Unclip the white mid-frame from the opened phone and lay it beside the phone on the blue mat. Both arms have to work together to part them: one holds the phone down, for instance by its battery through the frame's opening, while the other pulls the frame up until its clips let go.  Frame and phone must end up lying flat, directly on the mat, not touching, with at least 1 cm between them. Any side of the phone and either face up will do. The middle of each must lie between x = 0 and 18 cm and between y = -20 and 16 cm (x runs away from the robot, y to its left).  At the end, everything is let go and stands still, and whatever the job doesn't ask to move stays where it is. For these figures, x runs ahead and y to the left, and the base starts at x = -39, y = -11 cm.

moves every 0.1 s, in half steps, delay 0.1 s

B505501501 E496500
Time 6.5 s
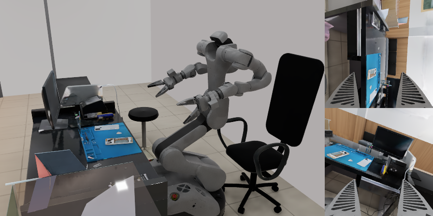C520 R478659765415541468453467582119e637622810 L524656647414534461470406484119e673623722 E500539

B510502505
B514503508
B518504509
B520505510
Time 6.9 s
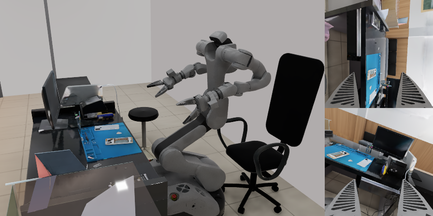C520 R476659764415541467452467581119e635622810 L523656646415534460471406483119e672623722 E500539

B521505510
B521505510
B521505510
B521505510
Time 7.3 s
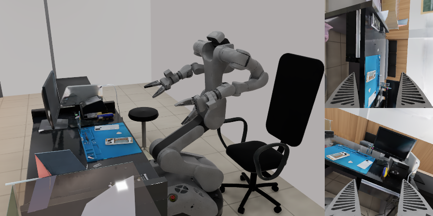C520 R471659761416541465451467580119e629622810 L521656644416534458471406483119e668623723 E500539

B521506510
B521506510
B521506510
B522506510
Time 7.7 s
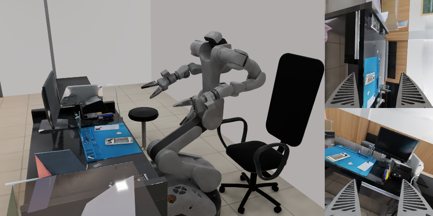C520 R467659757416541464449467579119e623622809 L519656641416534457471406482119e664623723 E500539

B522506510
B522506510
B521506510
B521505510
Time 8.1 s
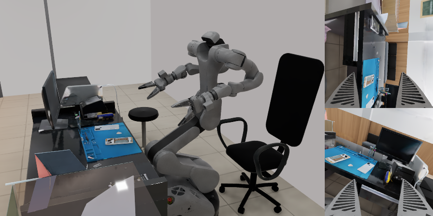C520 R462659753417541462448467578119e618622808 L516656638417534455472406482119e660623722 E500539

B516504508
B512503505
B508502502
B505502501
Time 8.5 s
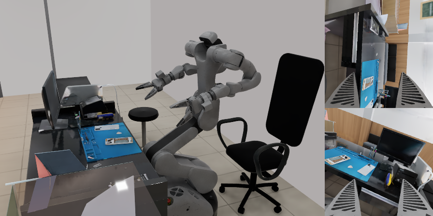C520 R458659750418541461446467578119e613622807 L514656635418534454472406481119e656623722 E500539

hold
hold
hold
R495502484500496500460 L487502503496506496474
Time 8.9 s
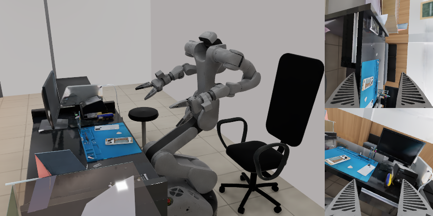C520 R458659749418541461446467578119e612623807 L514656635418534454472406481119e656623721 E500539

R489504468500492500460 L477506506490510493474
R482508439502482496460 L453508514482520486491e510548409
R475508418504474497460 L436516519476528481500e504566377
R460504397506466496460 L417516523467536477500
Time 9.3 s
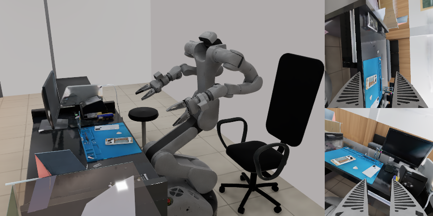C520 R456661740423543453439468572053e603632809 L508658637417537459463407492091e655630711 E500539

R454508383509460496460 L405518524463542472500
R445502378511460496473 L398516524460544473500
R447504374512458495495 L397514522459544475500
R447504374513460491500 L399518523460544473500
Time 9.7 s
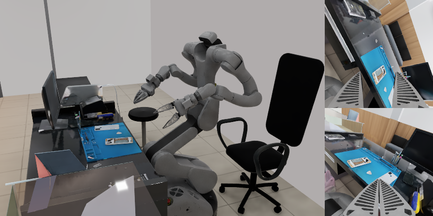C520 R450666716442551437419469549000e568654810 L491665644415546473448419526091e644646681 E500539

R445504378515462492500 L401518519460544473500
R442504381517464493500 L401518515459542475500
R440508384518468491500 L402522508457542474500e368334217
R439510386519472489500e325452407 L407538493453542469500e338294245
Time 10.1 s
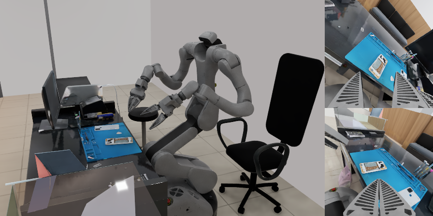C520 R444672689467563430406474520000e525657801 L472671654418556488449438559091e621646647 E500539

R439510386520474488500e345436394 L404548472445542463500e304292304
R441510391518478487500 L405540440442538468500e305322372
R445508396515480488500 L402534432443538471500e311360426
R460512410513482488500 L407528437448536474500e337400464
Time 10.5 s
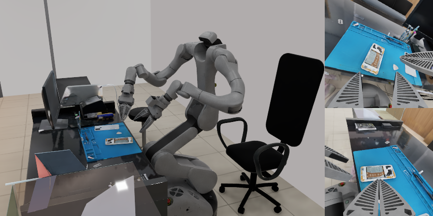C520 R437680667489576436401484498000e497646782 L461684661428569495459463584091e594622618 E500539

R469514424511484488500 L415518450456534480500e359432491
R480518443508488488500e455436434 L430498471471524490500
R485518454506490492500e465442449 L455506491481518493500
R480512474505494496500 L476514499486512493500
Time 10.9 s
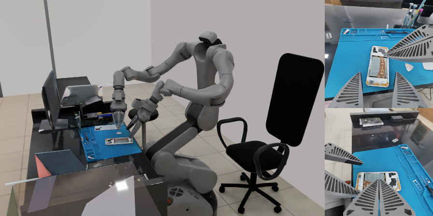C520 R434687653503581442401494486000e486634765 L449692654437577491475490596091e570610615 E500539

R488508480503496495500 L485512499490510493500e464478504
R497508487502496496500 L489508495493506496500e476472499
R500506491501496498500 L487494491496504500500
R502502496 L491492491
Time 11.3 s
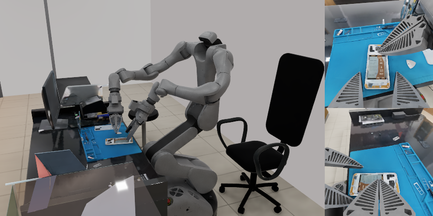C520 R432691650507582444401497484000e484629759 L447696655440579491481497598091e564607616 E500539

R503496499e489488504 L497496492
R503496499e490490506 L500500496
R489494504 L500500496
R495496502 L498500495
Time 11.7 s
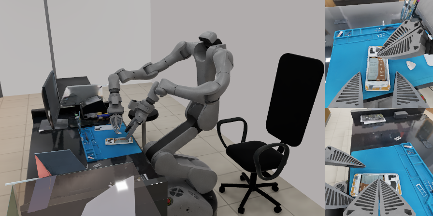C520 R433691650508582444402498482000e483628759 L446695654440579491481497598091e563607616 E500539

R496496500 L498500495
R497496501
R499500502
hold
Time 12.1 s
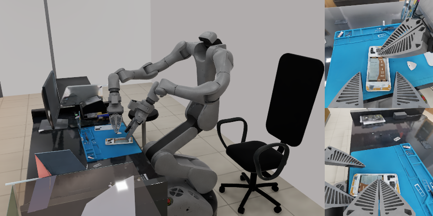C520 R432690650508582444402498483000e483627759 L446695654439579491482498598091e563606616 E500539

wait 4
R501504498 L500502500
R501508498 L500506500
R504510497 L497508501
R505508496 L499508502
R506510496 L500508504500498500500e489486499
R506512496e495494504 L498510504e487484498
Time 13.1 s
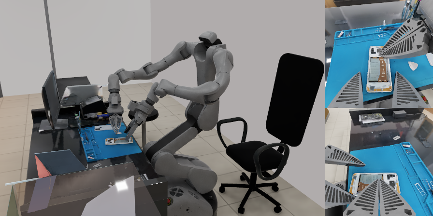C520 R432692650508583444401498483000e483627759 L447697654440579490482498598091e563606616 E500539

R508514497e493494505 L487494498
R493504501 L494502499
R496506498 L498508499
R501506498 L497508501
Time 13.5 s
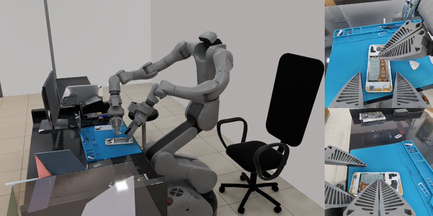C520 R432694650508583444401498483000e483627760 L446698653440579490481499598091e561605616 E500539

R505508496 L499510502e491490500
R506510496501498498500 L498512504e490488502
R506510496 L490496497
R505504494 L495498497
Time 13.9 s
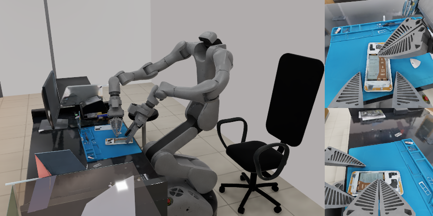C520 R432696650508583445401499483000e483627760 L446701654440579490481499598091e561604616 E500539

R505504494 L497504501
R505506496e497498505 L498504499
R505506498e496498507 L499506502e493490501
R496500500 L499506502e491488500
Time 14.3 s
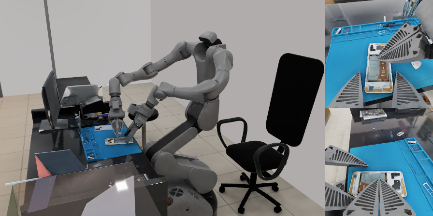C520 R434698649509583445402499483000e483627760 L446702654440579490481499598091e560603616 E500539

R500500500 L500500500500500500500
R500500500 L500500500
hold
hold
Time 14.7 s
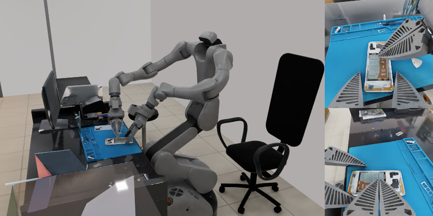C520 R433698650509583445402499483000e483627760 L446702653440579489481499598091e560602616 E500539

L500500504
L500502504
L501504503
L501504503
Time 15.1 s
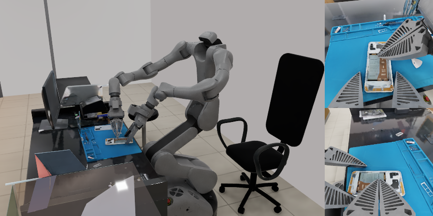C520 R433697650509583445402498482000e483627760 L446702653440579490481499598091e559602616 E500539

L502504501
L502506501
L500508500
L500506500e494488499
L500500500
L500500500
hold
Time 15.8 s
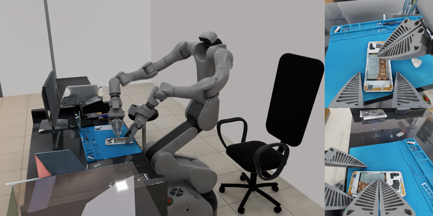C520 R433697649509583445402498482000e483627760 L446703654440579490481499598091e559600616 E500539

L502500501
hold
hold
R500502500
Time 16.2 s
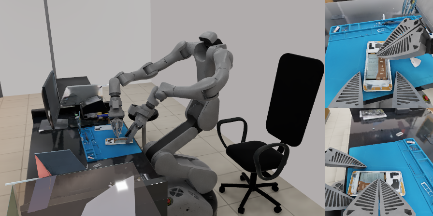C520 R433698650509583445402498482000e483627760 L446703654440579490482499598091e559600616 E500539

R500504500 L499498497
R499506497
R499508497
R499506497
R499508497 Le492484498
R501508498 Le492482498
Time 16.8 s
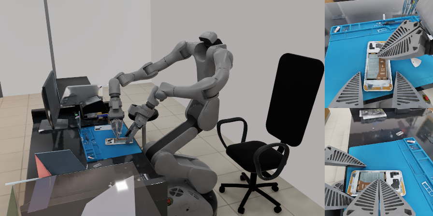C520 R433699650509583445402499482000e483627760 L447703654440579490481499598091e559600616 E500539

R500500500 L500500500
R500500500 L500500500
L502504501
R499504502
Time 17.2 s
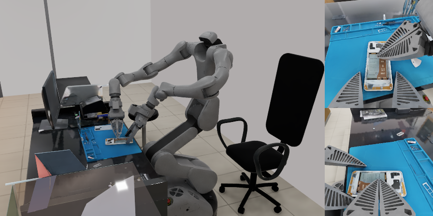C520 R434698649509583444402499482000e483628760 L447702654440579490481499598091e558598616 E500539

R497506501
R496508500
R496508498
R497506496
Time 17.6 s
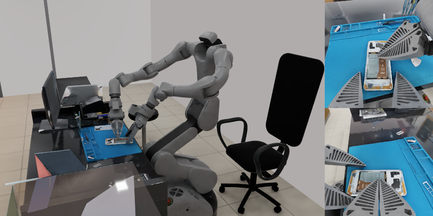C520 R433699650509583445402499483000e484628760 L447703654440579490481499598091e558598616 E500539

R497506496
R497504496 Le491484500
R497504496 Le489482499
R500500500 L500500500
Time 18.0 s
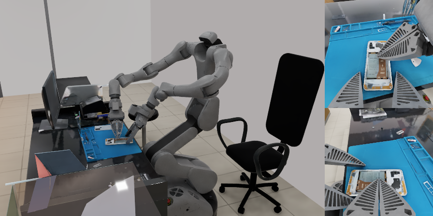C520 R433700650509583445402499483000e484628760 L447703654440579490482499598091e558597616 E500539

L500500500
hold
R497504501
R497504501 L502502501500500500471
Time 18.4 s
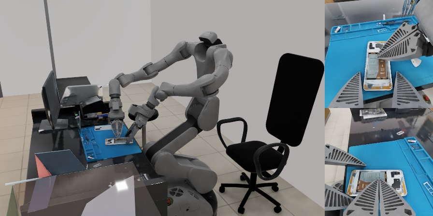C520 R434700649509583444402499482000e484628760 L447702654440579490482499598091e557596616 E500539

L500502500500500500471
L500502500500500500489
L501502498500500500493
L499502497500500500493
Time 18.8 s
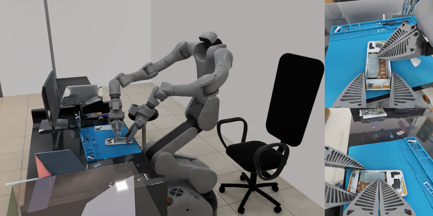C520 R433700650509583444402499482000e484628760 L447702654440579490482499598070e557596616 E500539

L498502499500500500493
L500500500
R500504500 L500498500
R500504500 L498494499
R501502498 L498490499
L498490499
L498488499e492480498
L498486499e492476498
L492482498
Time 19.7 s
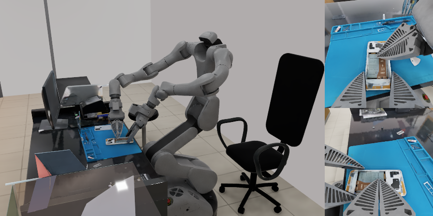C520 R434700649509583445402499482000e484628760 L448701654440580490482499598070e557594616 E500539

L492486498
L497494501
hold
hold
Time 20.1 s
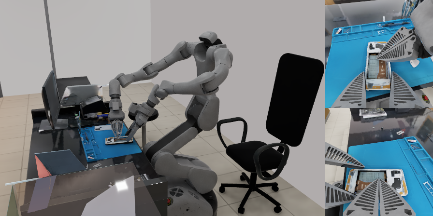C520 R433700649509583445402498482000e484628760 L447700654440579490482499598070e557592615 E500539

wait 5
R498480508 L498492499
R497458514 L498484499
R492440525 L506484480
R486430531 L511488461
R487440529 L519494440
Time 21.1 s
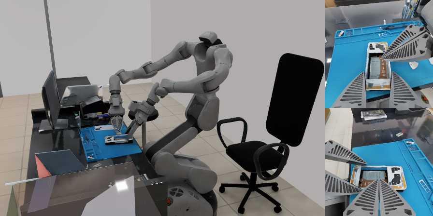C520 R433693653509583445402499482000e481627764 L447696652439579490481498598070e559590614 E500539

R489450526 L523498424
R492462516 L523504415
R495468506 L523510415501498498490
R498478499e485482512 L520518429
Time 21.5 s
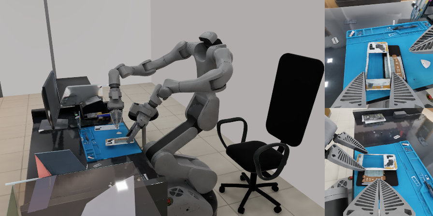C520 R432685658508583446402498482000e479625769 L451695639439579491482497598070e567587611 E500539

R499484497e486484511 L517522444
R489488499 L515526467
R496490495 L514530480
R498492495 L511528492
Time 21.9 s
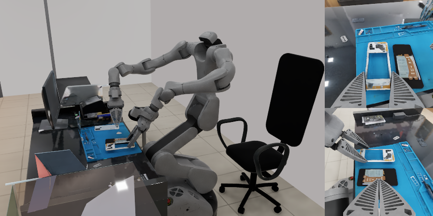C520 R432684659509583445402499483000e477623770 L453698630439579490481497598070e571587610 E500539

R500494496 L507524495
R499496497 L505520496
L504516500
Re493490505 L504512500
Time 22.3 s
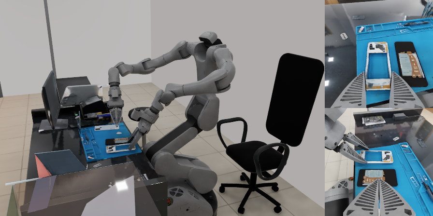C520 R432683658509583445402499482000e477623771 L453700629440579490481497598070e571587610 E500539

Re493492505 L503510499
R491496500 L503510499
L503510499
L503508499
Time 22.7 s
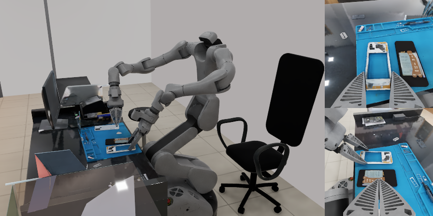C520 R432683658509583445402498482000e476622771 L453701629440579490481498598070e571588610 E500539

L503506499
L502504501
hold
hold
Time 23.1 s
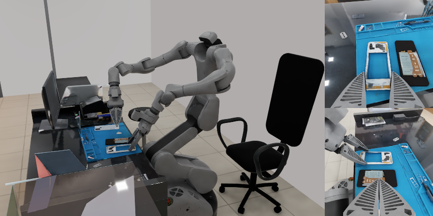C520 R432683658509583445402498482000e476622771 L454701629440579490481498598070e571588610 E500539

hold
L500502500500500500516
L500500500500500500516
L498486499500500500511
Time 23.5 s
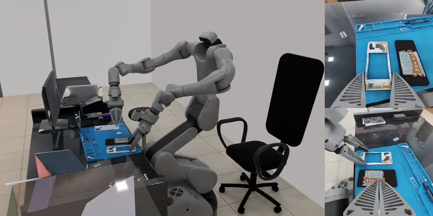C520 R432683658509583445402499482000e476622771 L454702629440579490481498598078e571588610 E500539

L498474499
L505456498
L512442499
L510448498
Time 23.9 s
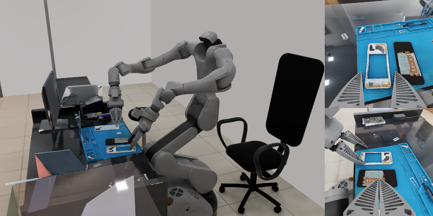C520 R432683658509583445402499482000e476622771 L455697630440580490481497598084e572586609 E500539

L505458498
L501476498
L499488497
L499494497
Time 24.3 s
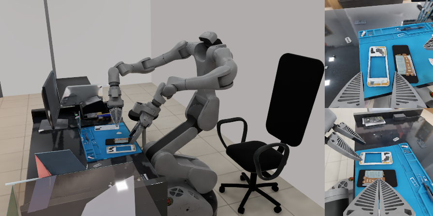C520 R432683658509583445402499482000e476622771 L456691630440579490481498598084e575583608 E500539

L498494499
L498496499
L498496499
hold
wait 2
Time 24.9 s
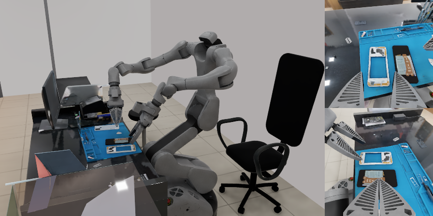C520 R432683658509583445402499482000e476622771 L456690630440579490481498598084e575582608 E500539

hold
hold
hold
hold
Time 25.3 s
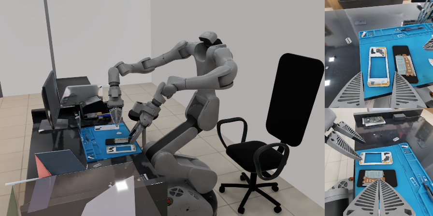C520 R432683658509583445402499482000e476622771 L456690630440579490481498598084e575582608 E500539

hold
hold
hold
hold
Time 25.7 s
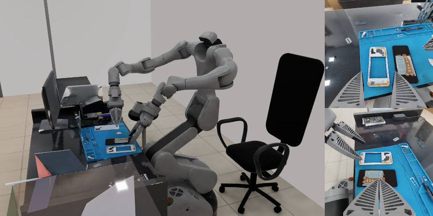C520 R432683658509583445402499482000e476622771 L456690630440579490481498598084e575582608 E500539

hold
hold
hold
hold
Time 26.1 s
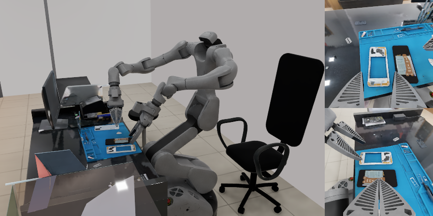C520 R432683658509583445402499482000e476622771 L456690630440579490481498598084e575582608 E500539

done
